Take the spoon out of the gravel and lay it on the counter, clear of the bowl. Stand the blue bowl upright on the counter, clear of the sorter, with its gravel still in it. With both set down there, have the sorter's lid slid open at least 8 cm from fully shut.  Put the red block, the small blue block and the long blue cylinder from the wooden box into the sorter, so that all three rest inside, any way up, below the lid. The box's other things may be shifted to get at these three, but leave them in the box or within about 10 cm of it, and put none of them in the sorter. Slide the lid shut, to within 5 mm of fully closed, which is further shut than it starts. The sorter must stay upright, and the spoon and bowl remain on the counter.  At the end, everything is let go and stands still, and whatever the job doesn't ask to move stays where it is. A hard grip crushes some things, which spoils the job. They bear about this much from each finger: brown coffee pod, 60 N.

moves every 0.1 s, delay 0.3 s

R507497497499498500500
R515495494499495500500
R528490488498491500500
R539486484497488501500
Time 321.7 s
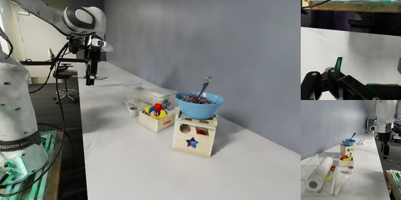C518 R431546420495595469450525583087e353456357

R542484484497488501500
R546482484496487502492
R548481485496486502492
R550481484495485502494
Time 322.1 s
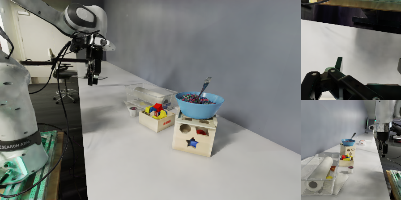C518 R437545416498594467444526579087e354456357

R540485489496488502500
R541485488496488502500
R543483487496487502500
R548481485496486502500
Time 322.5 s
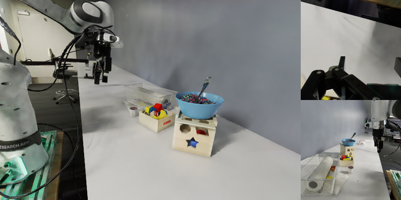C518 R449540410502593464434528570079e357454359

R540484488497489502500
R542484488497489502492
R544483487496487502492
R549481484495486501494
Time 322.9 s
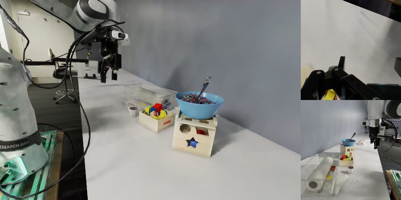C518 R459537406506592462426530560080e361452361

R541484487496489501500
R542484487496488502500
R544484486496487502500
R550482484496486502500
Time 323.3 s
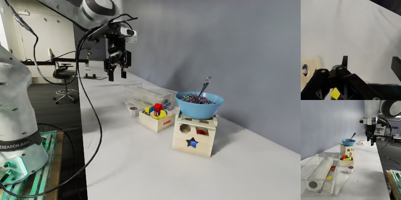C518 R469533402510591460419531550072e365451362

R542485486497489501500
R543484486497489501493
R545483485496487501493
R550481483495485501494
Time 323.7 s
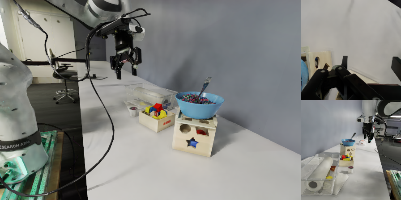C518 R480529397514590458414532539072e369450364

R542484486496488501500
R543484486496489502500
R545483485496488502500
R551481483495486501500
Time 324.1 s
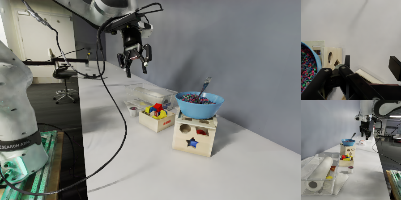C518 R490525393519589458410532528065e373449365

R543484485496489501500
R544484485496488501493
R546483484496487501493
R551481482495486501495
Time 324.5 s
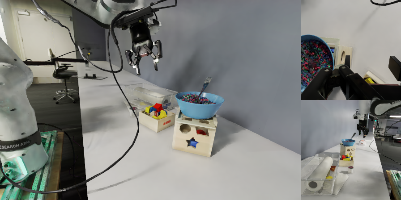C518 R500522389523588458407532516065e377448366

R543484485496489501500
R545484484496488501500
R547484484495487501500
R552481482495486501500
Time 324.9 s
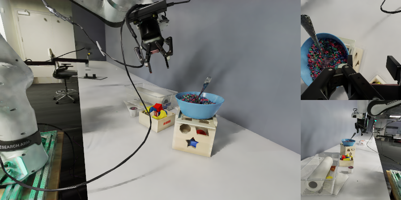C518 R511518384527587458405532504058e381448367

R543484484496489501500
R544487484496489501493
R542490484496490500493
R541492485496490500495
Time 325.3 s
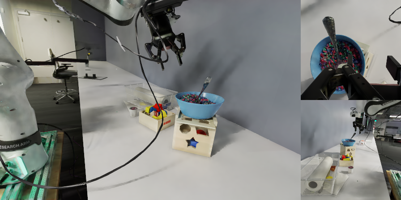C518 R521514380532586460405531492058e386448368

R538493485496491500500
R533493487496493500500
R528496489497495500500
R524499491497496500500
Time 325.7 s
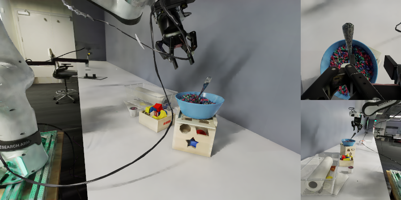C518 R530512376535585461406530482051e391448369

R520501492498497500500
R518502492498497500500
R517501492498498500500
R517501492
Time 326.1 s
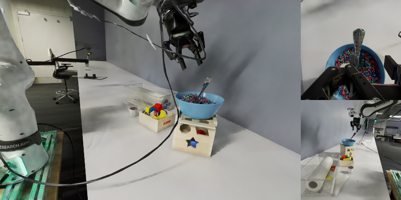C518 R535513373536585461407530478051e395448370

R517501492
R515499493
R513497494
R512496496
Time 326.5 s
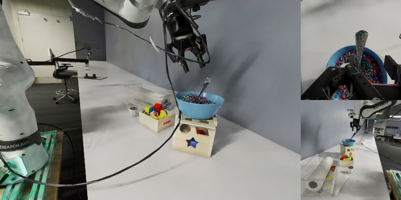C518 R537515372536585461407529476051e397448370

R511495496
R511495496
R510496497
R507498497
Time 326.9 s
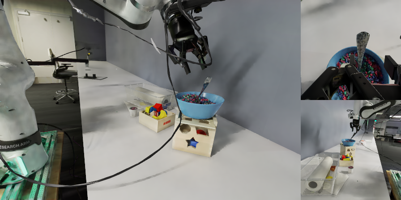C518 R538515372536585461407529476051e398449370

R504499499
hold
hold
hold
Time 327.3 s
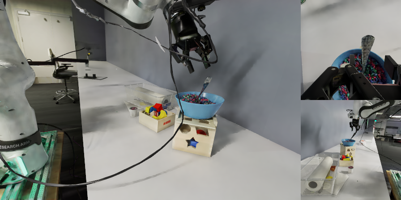C518 R541514371537584461408529475051e399449371

hold
R498500500
R498500500
R498500500
R498500500
R498500500
R498500500
hold
R498500500
R498500500
R498500500
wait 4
R498501500
R498501500
R501510498
R504518496501499500500
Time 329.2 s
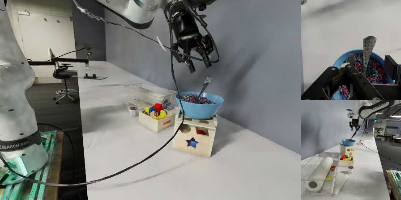C518 R541514371537584460408529475051e400449371

R507526493
R510529491
R512528491
R513525493
R513520494
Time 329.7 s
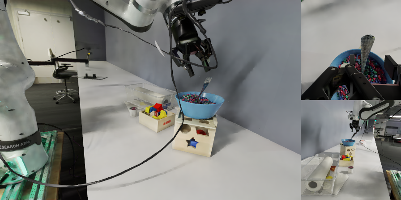C518 R541518370537584461408529475051e400449371

R512517495
R512514496
R510510497
R510509497
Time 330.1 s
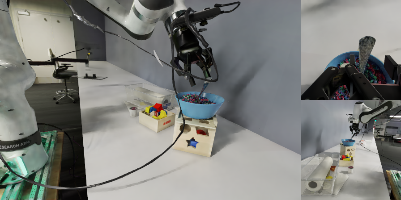C518 R542525367537585462408528474051e402449371

R510509497
R511511496
R511511496
R510509497
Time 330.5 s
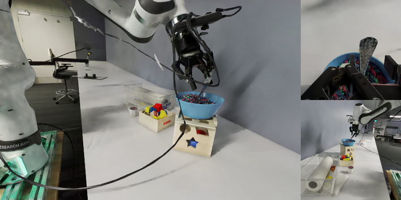C518 R543527367537585462408528473051e403450371

R509506498
R508504499
R508503499
R507503499
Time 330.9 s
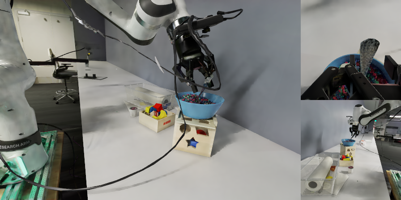C518 R544529366537585462408528473051e404450371

R506502499
R505500499
R504498500
R503497500
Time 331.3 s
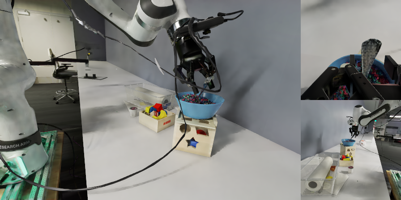C518 R545530366537585462408529474051e405450372

R502498500
hold
hold
hold
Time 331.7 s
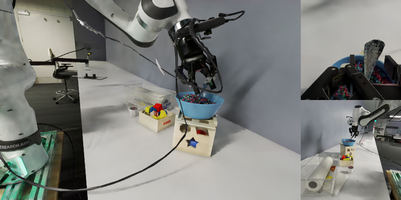C518 R546530366538584462408530475051e406450372

hold
R498500500501500500460
R498500500501500500460
R498500500501500500460
R498500500501500500462
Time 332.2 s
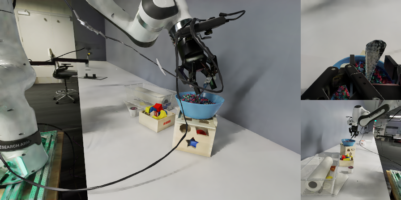C518 R547530366538584462408530475050e406450372

R498500500501500500472
R498500501501500500481
R498500501501500500481
R498500501501500500481
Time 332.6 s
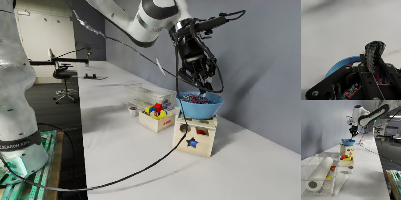C518 R547530365538584462408530475020e406450372

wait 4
R498490498504500502490
R497480495508501503490
R496462489513503506490
R496447483516504509490
R487451477517504510490
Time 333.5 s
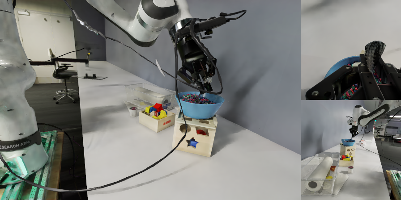C518 R546530365537586464408530477020e406450372

R478462474517503510490
R476477478514502509490
R470492478512502509490
R466500479511501508490
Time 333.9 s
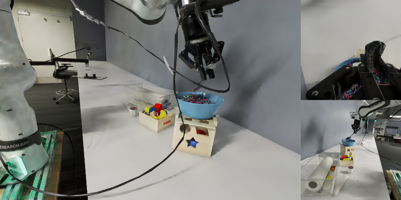C518 R543518360530593478405528487020e403450370

R461504478511501508490
R468505484509500506490
R464507483509500506490
R461509483510500506490
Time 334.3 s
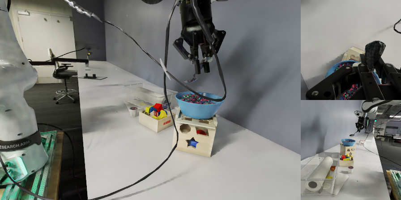C518 R535514353523597490403522495019e400449367

R456511480511501507490
R464509484509500506490
R464514485509500505490
R465520486509500505490
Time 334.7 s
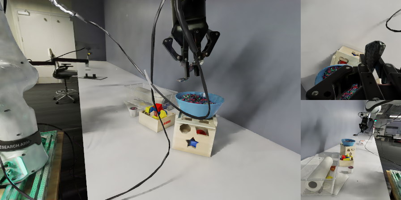C518 R526516346518598499402518500019e395449365

R462526485510500506490
R468521488508499505490
R471525489508499504490
R473530491508499504490
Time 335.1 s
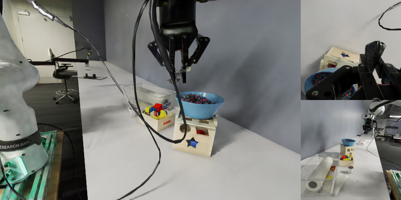C518 R517520340513599508401513504019e391448362

R473537491508499504490
R479531493506499503490
R484534494505499502490
R488537495504499501490
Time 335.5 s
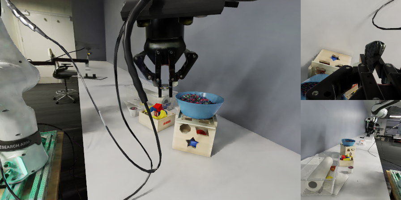C518 R510527336509598515401509507019e388448361

R489544495504499501490
R491537495503499501490
R492540494503499502490
R494542494503499502490
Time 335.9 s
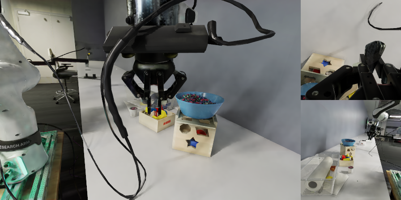C518 R504537334507598521400506508019e388448360

R494548493503499502490
R496540494
R495542493502499502490
R495543494
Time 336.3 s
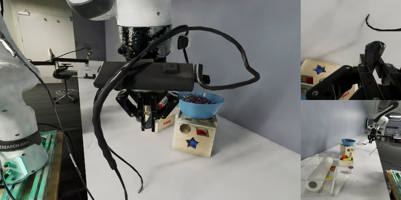C518 R502548333506597524401504510019e390449360

R494548493503499501490
R495539494
R495541493502498502490
R495542493502498502490
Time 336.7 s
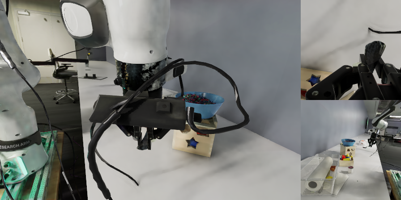C518 R500560331505596527401502511019e396449360

R495544493502498502490
R495538493
R497534493
R499529495
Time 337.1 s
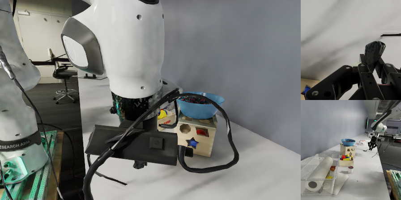C518 R498571330505595530401501512019e402450361

R499526497
R499523497
R499520498
R499517499
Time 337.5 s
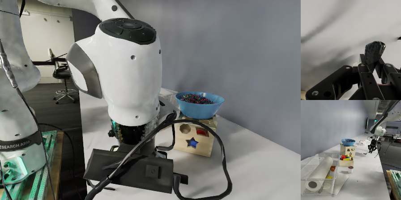C518 R497580329504595531401500512019e409452361

R500516499
R500515500
R500515500
R499514500
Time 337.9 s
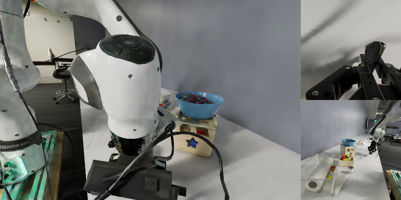C518 R497585329503595531401500512019e413453362

R499511500
R499508500
R499506500500498500521
R499504500500498500521
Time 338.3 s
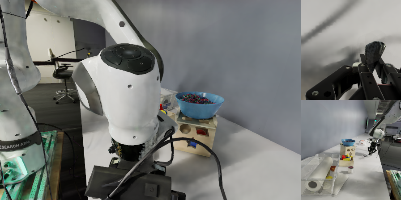C518 R497587329503595531401500512019e415454362

R499504500500498500521
R500503499500499500513
R500502500
hold
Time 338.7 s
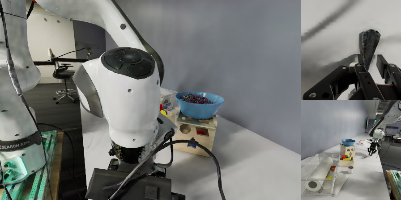C518 R497588329503595531401500511032e416454362

hold
hold
hold
hold
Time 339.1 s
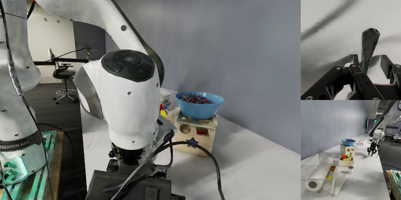C518 R497589329503595531401500510041e416454362

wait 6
R500488496
R500475492
R502454494499498498500
R503435499499496497500
R507425515498493495500
R510421528498491492500
R511424539497490491500
R512427545496489491500
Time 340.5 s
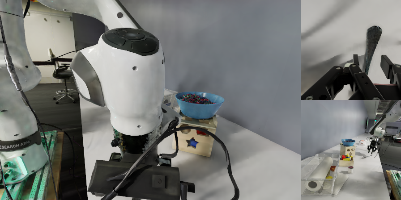C518 R500580326505596529400503507041e411452362

R512432548495488491500
R512436548494487490500
R513441550494486489500
R515445550493486488500
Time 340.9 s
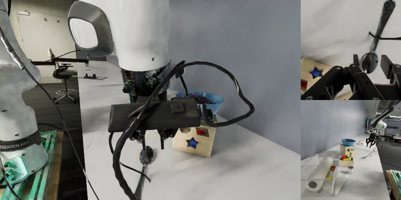C518 R507558335513596526401515496041e395449361

R516455547493486488500
R518464543493488489500
R518472539493488489500
R518480536493489490500
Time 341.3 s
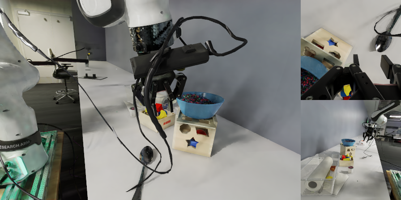C518 R512540350522595524406527480041e385448361

R516485532494490491500
R514490527494490492500
R511492522495491493500
R508494516495493495500
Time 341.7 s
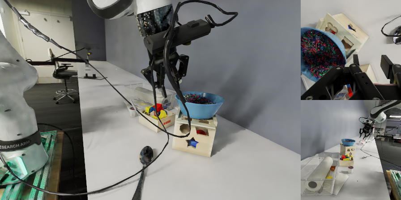C518 R519531363530593522412536469041e382448361

R506500512496495497500
R505505508497496498500
R505509506497497498500
R505511505497497499500
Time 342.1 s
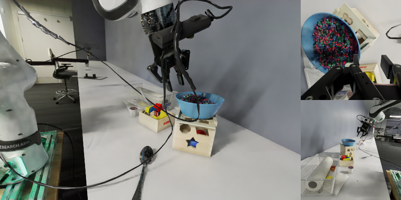C518 R523529370535591521418541461041e382448361

R505512505498498499500
R505512506
R504511506
R503508505
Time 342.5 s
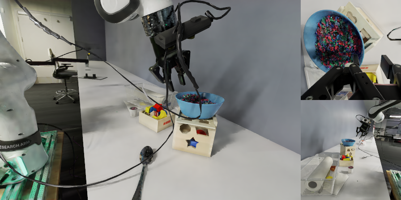C518 R524529371536591521419542459041e383448362

R501506504
R501504503
R500503503
R500503503
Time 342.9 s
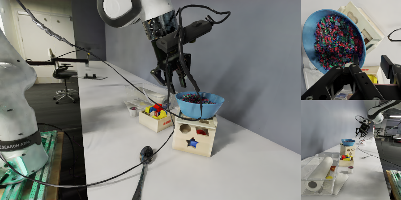C518 R525532372537591520419542458041e384448362

R500503502
R500503501
R500502500
hold
hold
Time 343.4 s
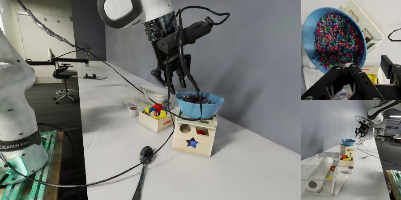C518 R526532373537591521420542458041e385448362

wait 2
R504511502
R508521505
R508522505
R509524506500499500494
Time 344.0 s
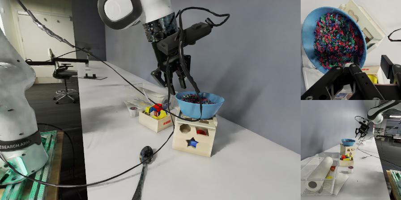C518 R526533373537591521420542457041e385448362

R509521507500500500494
R509518507501500500495
R508516506
R507513506
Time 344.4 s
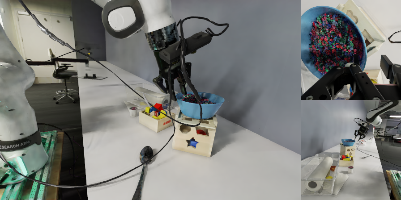C518 R527539374537591519420541456037e389448363

R506511504
R505509504
R505509504
R505509504
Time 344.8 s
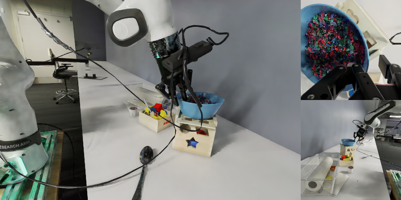C518 R529544376536591519420541456034e393448364

R505508504
R504505503
R503502503
R502500503
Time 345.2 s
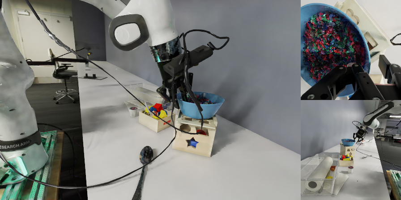C518 R530546376537591519420541456034e395448365

R502499503
R502499502
R502499502
hold
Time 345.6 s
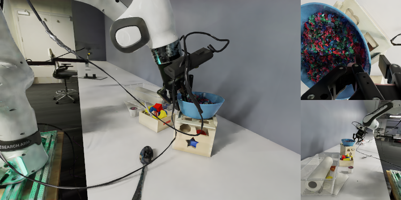C518 R531548376536591519420541456034e396449365

hold
hold
R501500500500500500466
R501500500500500500466
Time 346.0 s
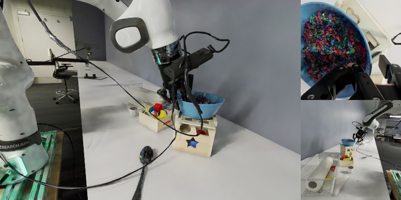C518 R531547377537591520420542457034e396449365

R501500500500500500469
R501499500500500500479
R501499500500500500489
hold
